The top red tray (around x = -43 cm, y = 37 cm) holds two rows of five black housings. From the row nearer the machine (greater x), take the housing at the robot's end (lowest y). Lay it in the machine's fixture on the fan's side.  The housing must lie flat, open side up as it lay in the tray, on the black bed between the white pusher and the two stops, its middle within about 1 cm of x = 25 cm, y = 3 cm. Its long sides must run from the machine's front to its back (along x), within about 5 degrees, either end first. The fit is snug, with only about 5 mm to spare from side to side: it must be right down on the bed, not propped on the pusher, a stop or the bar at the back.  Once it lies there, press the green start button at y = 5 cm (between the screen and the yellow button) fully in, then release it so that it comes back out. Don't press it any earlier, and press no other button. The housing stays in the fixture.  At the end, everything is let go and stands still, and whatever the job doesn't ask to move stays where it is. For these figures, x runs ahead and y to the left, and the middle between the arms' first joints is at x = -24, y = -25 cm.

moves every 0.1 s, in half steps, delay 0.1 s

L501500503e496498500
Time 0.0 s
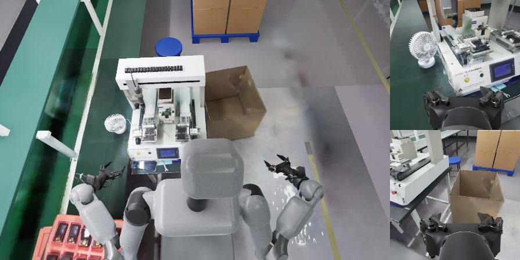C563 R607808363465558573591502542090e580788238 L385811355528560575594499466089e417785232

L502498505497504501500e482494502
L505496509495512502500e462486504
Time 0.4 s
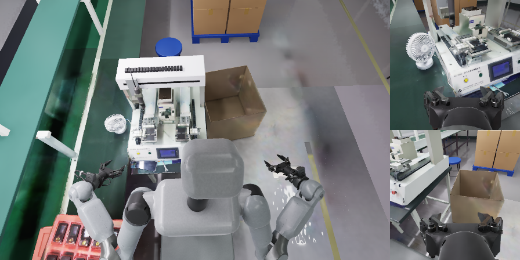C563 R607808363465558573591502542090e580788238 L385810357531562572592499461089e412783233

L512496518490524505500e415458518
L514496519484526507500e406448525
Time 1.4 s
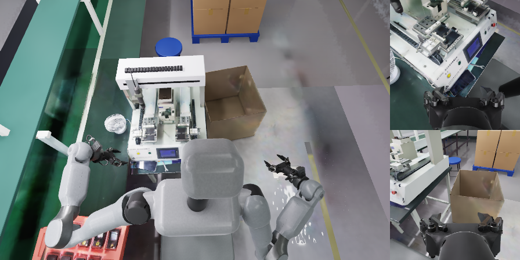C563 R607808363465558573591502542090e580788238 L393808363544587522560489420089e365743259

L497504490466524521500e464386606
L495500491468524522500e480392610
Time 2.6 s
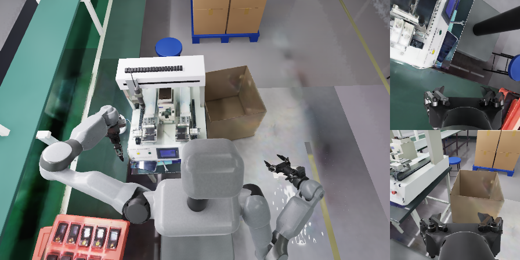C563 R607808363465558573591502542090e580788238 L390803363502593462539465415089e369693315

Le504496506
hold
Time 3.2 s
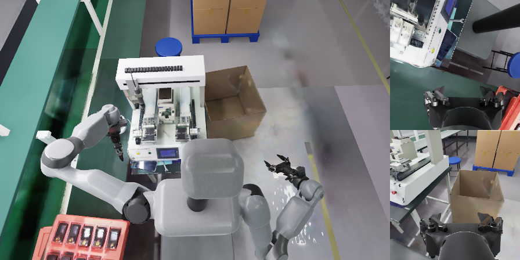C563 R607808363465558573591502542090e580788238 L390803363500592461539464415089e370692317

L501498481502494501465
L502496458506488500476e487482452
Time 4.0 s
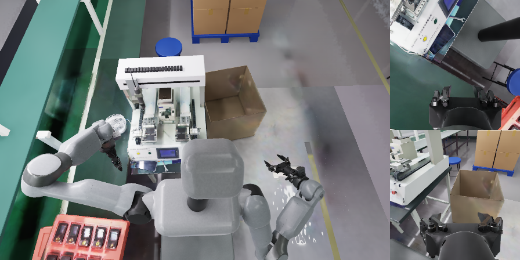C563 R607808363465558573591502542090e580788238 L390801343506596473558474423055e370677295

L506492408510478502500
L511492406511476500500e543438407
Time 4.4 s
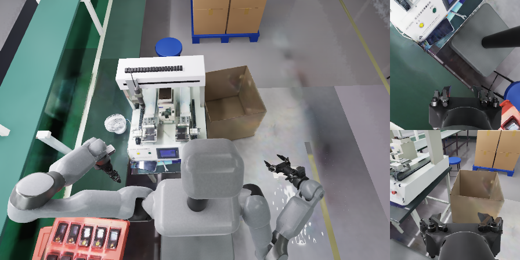C563 R607808363465558573591502542090e580788238 L390799325508598483571482432055e377666275

L509498390513470501500
L514500387513470501500e597432433
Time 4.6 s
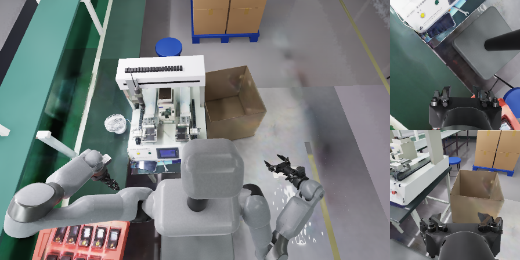C563 R607808363465558573591502542090e580788238 L390799315508599489578487439055e385659266

L514502387514468501500e604434449
L513504385513468501500
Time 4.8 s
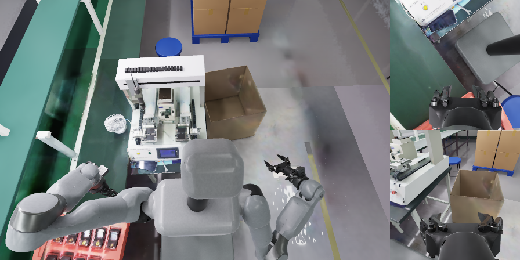C563 R607808363465558573591502542090e580788238 L390799307508599494583490445055e392654260

L514506389513470501500
L512508393513468501500
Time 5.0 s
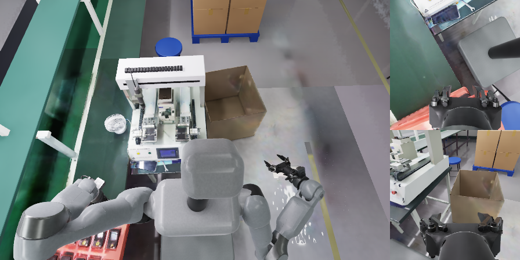C563 R607808363465558573591502542090e580788238 L391799292507600502590494456055e405648253

L512510393513468499500
L510510399513470499500
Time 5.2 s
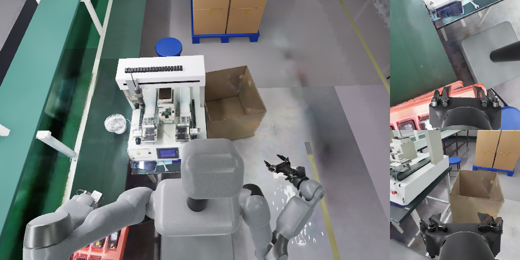C563 R607808363465558573591502542090e580788238 L392800282507599508594496465055e413646247

L505510405513470501500
L504510420510474502500
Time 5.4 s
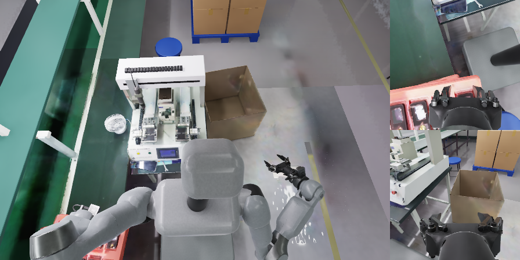C563 R607808363465558573591502542090e580788238 L393801274506599512596497473055e418646244

L503508432508478501500e519498490
L501506455506486500500e502496507
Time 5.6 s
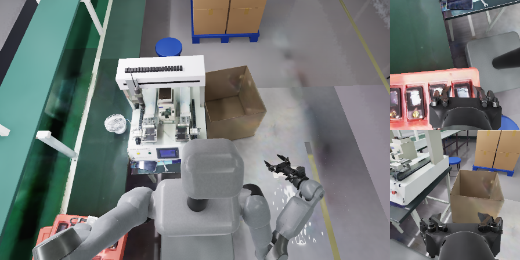C563 R607808363465558573591502542090e580788238 L393802264504598518599499483055e422646240

L501504466502490501500
L501502486
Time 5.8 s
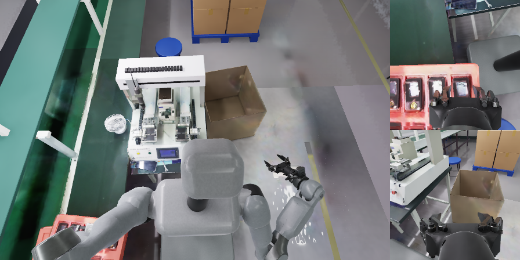C563 R607808363465558573591502542090e580788238 L393802261503598519599500487055e423646241

hold
hold
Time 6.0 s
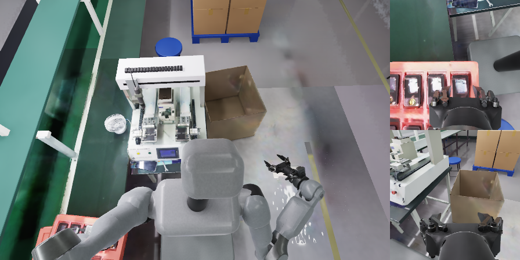C563 R607808363465558573591502542090e580788238 L393802259502598520599500489055e423646240

hold
L497510501
L496520500500498500500
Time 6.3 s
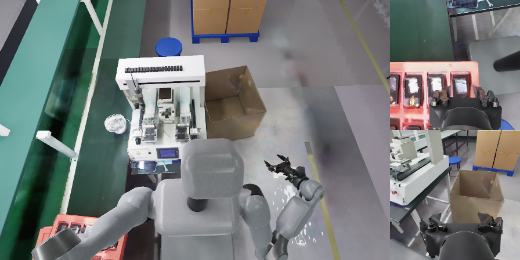C563 R607808363465558573591502542090e580788238 L393803259502598520599500489055e422646240

L497530501
L497532501500496500500e457520496
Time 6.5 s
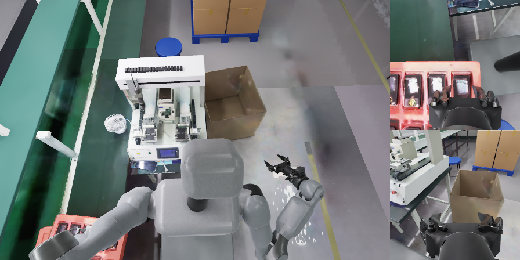C563 R607808363465558573591502542090e580788238 L393805259502598520600500490055e420648239

L500528500e461516500
L503524497
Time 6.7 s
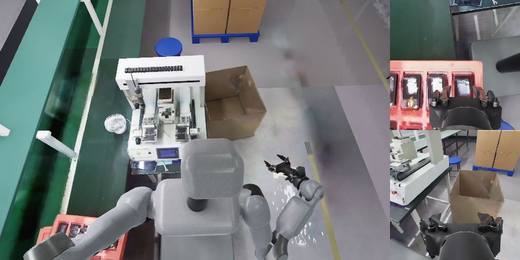C563 R607808363465558573591502542090e580788238 L392808259501598520600500491055e416650238

L501518498
L502514501
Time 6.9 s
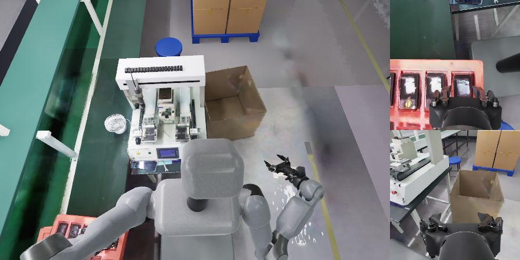C563 R607808363465558573591502542090e580788238 L392810259501598520600500492055e413651238

L502512501
L503510499
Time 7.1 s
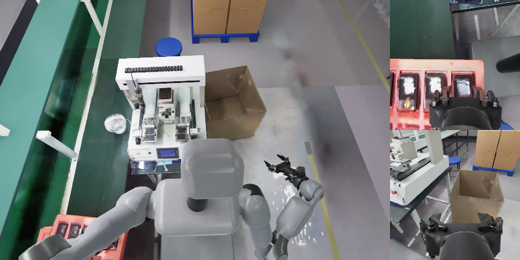C563 R607808363465558573591502542090e580788238 L392812259501598520600500492055e412652237

L501506498500500500460
L501502498500500500460
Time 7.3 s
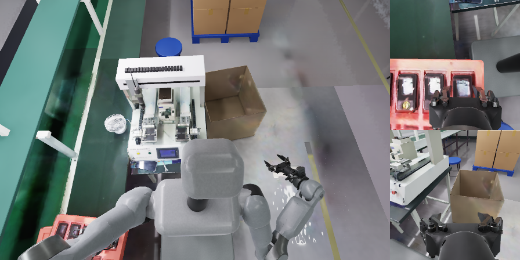C563 R607808363465558573591502542090e580788238 L392812259501598520600500492052e412653237

L500500500500500500460
L500500500500500500460
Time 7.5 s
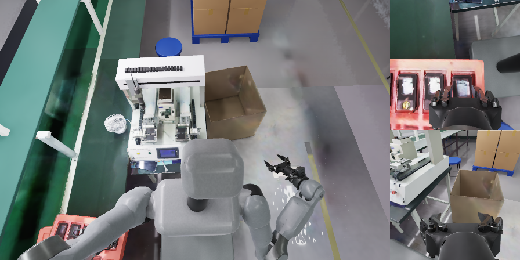C563 R607808363465558573591502542090e580788238 L392812259501598520600500492049e412653237

L501502498500500500460
hold
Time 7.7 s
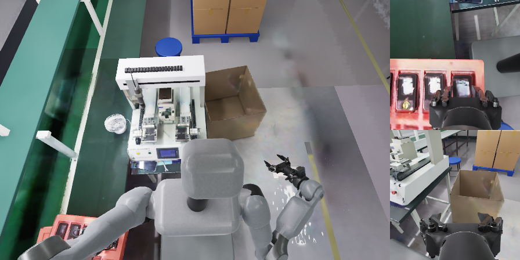C563 R607808363465558573591502542090e580788238 L392812259501598520600500492049e412653237

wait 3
L500492500
L500484500
L500470504
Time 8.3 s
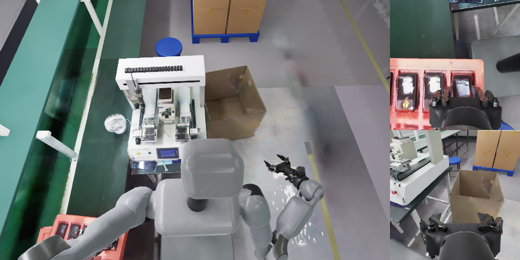C563 R607808363465558573591502542090e580788238 L392812258501598520600500492049e412652237

L502462512
L493470540
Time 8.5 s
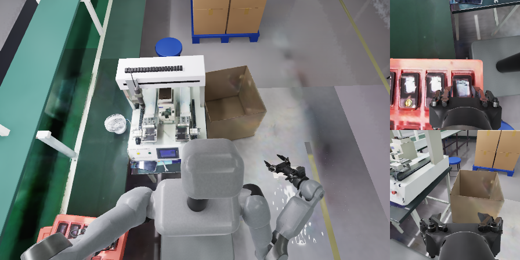C563 R607808363465558573591502542090e580788238 L392809259501598520600500492049e415650239

L484480569
L483482603501500498490
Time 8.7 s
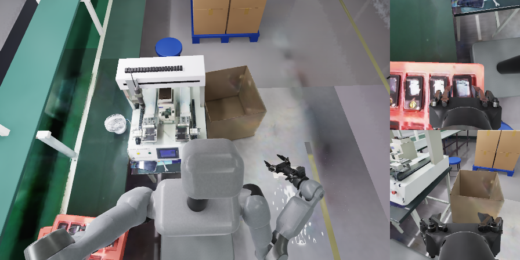C563 R607808363465558573591502542090e580788238 L390806263501598520600501493049e416648241

L482482622
L490484634503502499490
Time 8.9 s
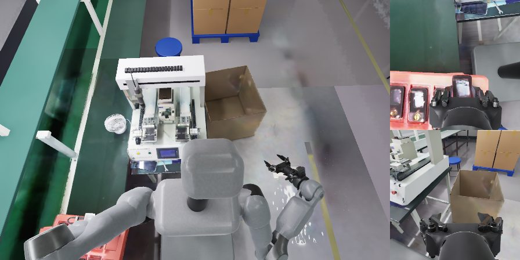C563 R607808363465558573591502542090e580788238 L388804274501598519600500495049e414648243

L496488636502500501490
L508492637e441518528
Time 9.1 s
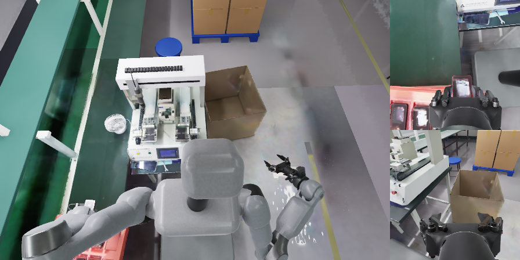C563 R607808363465558573591502542090e580788238 L387803283501598519600500496049e411649244

L519494637503502499490e430524535
L532498631501500498490
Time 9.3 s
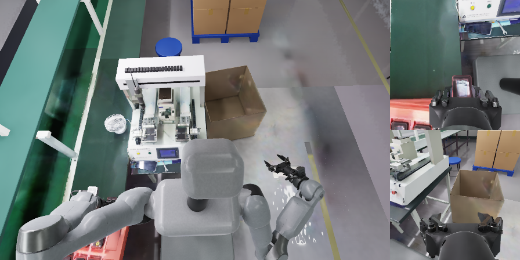C563 R607808363465558573591502542090e580788238 L387802301500598519600500497049e403652248

L538500631
L547500631502502501490
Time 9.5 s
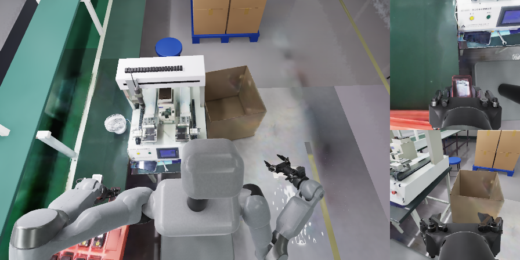C563 R607808363465558573591502542090e580788238 L390802314500598519600500499049e394656251

L548500629e431528599
L551500626503502499490e444518620
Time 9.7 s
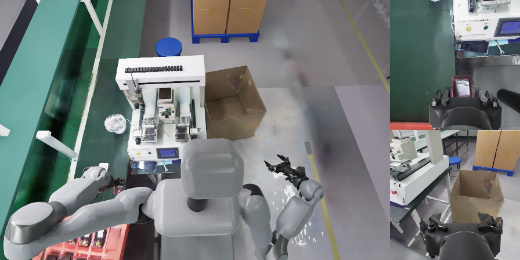C563 R607808363465558573591502542090e580788238 L395803327500598519600500500049e385661258

L548504618
L547502609502500501490
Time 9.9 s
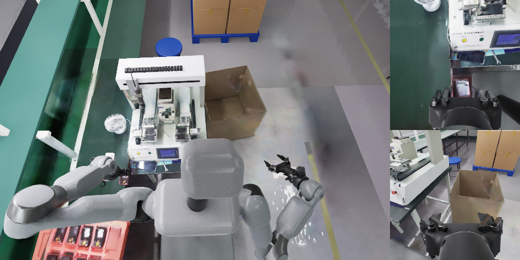C563 R607808363465558573591502542090e580788238 L398803336500598519600500500049e381662268

L544500601e479522603
L540500589e505494607
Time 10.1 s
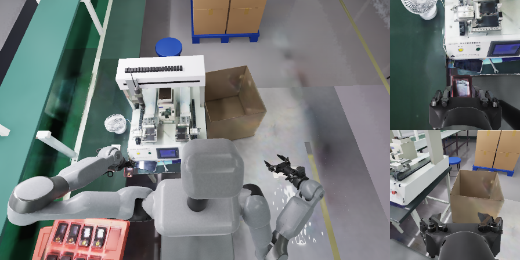C563 R607808363465558573591502542090e580788238 L404803350500598520600500501049e374669279

L532504577500500500490
L531504575
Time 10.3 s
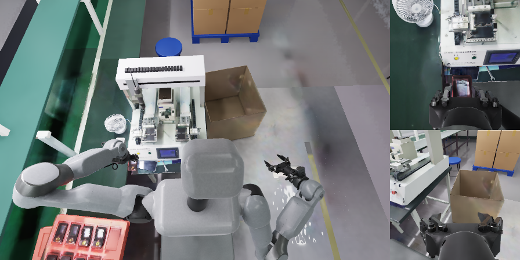C563 R607808363465558573591502542090e580788238 L408804358500598520600500501049e374669289

L532504577e531486596
L537506592e551476617
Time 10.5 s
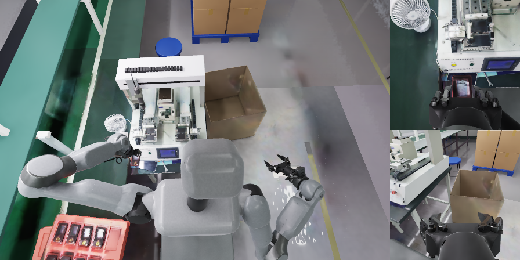C563 R607808363465558573591502542090e580788238 L411804366500598520600500501049e375670298

L539510608501498503490
L541512613
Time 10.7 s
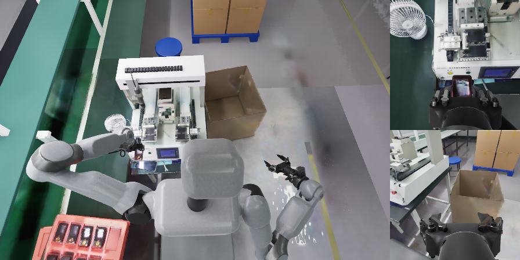C563 R607808363465558573591502542090e580788238 L414805373500598520600500501049e379668307

L539514614
L533514601
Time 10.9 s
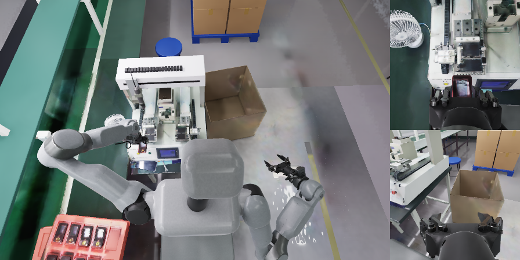C563 R607808363465558573591502542090e580788238 L418806384499598520600500502049e384669318

L527512588e550512574
L522510569e540510557
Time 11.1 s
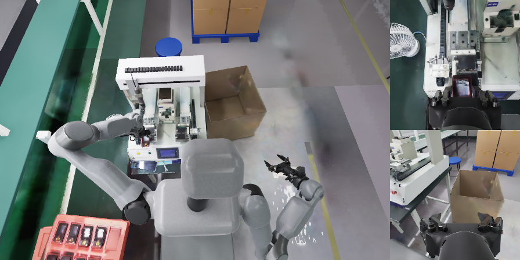C563 R607808363465558573591502542090e580788238 L422808396499598520600501502049e390671329

L517508556
L514506536
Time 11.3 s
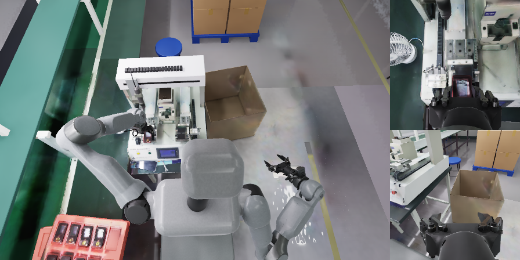C563 R607808363465558573591502542090e580788238 L423808402499598520600501502049e393672334

L512504524
L508502512
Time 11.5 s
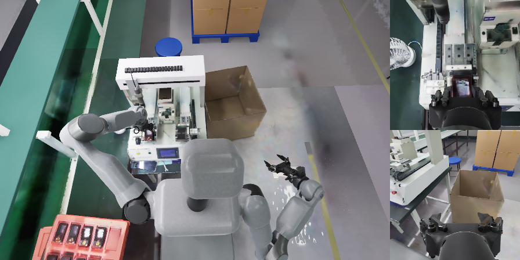C563 R607808363465558573591502542090e580788238 L424809406499598520600501502049e395673337

L507500503
L506500500
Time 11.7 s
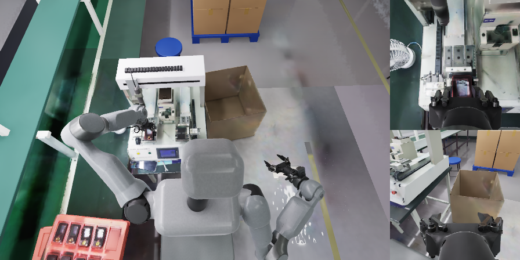C563 R607808363465558573591502542090e580788238 L424809407499598520600501502049e396673337

L507500498
L507500498
L506500500
L506500500
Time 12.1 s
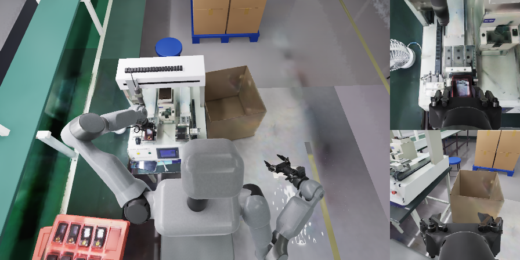C563 R607808363465558573591502542090e580788238 L424809407499598520600501502049e396673338

hold
hold
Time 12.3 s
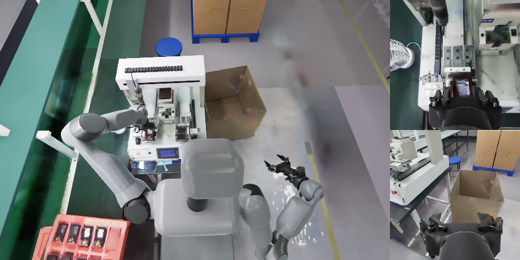C563 R607808363465558573591502542090e580788238 L425809407499598520600501502049e396673338

hold
L502504501
L502508501
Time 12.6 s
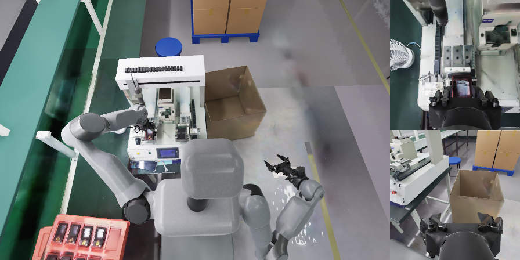C563 R607808363465558573591502542090e580788238 L425810407499598520600501502049e396673338

L502510501
L501510503
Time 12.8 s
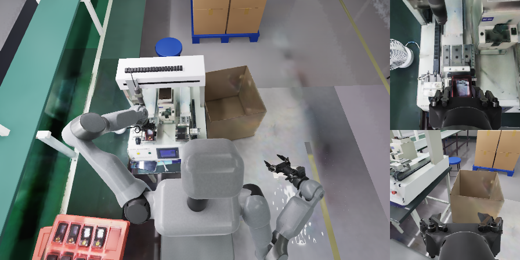C563 R607808363465558573591502542090e580788238 L425811407499598520600500502049e396674338

L499510504
L499510504
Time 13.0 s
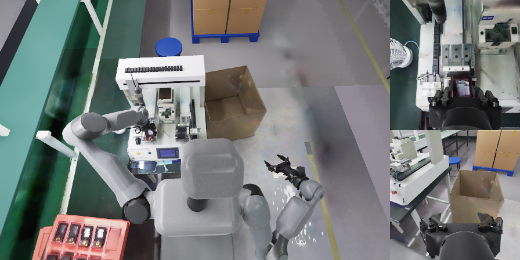C563 R607808363465558573591502542090e580788238 L426812407499598520600500502049e396674339

L499510504
L499510502e488514502
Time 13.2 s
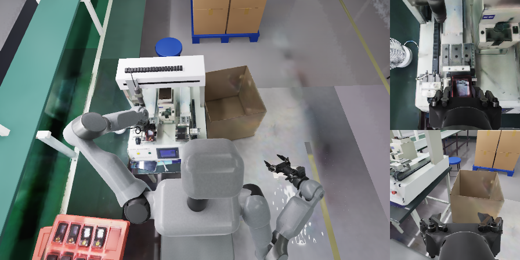C563 R607808363465558573591502542090e580788238 L426813407499598520600500502049e396675339

L497508503e487514499
L497506501
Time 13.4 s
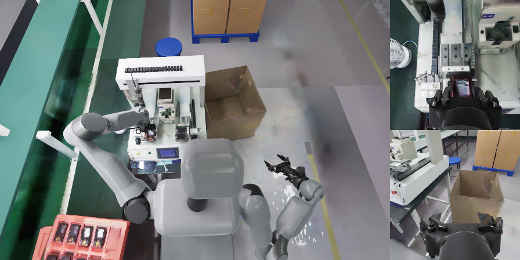C563 R607808363465558573591502542090e580788238 L426814407499598520600500502049e396676340

L497502503
L497502503
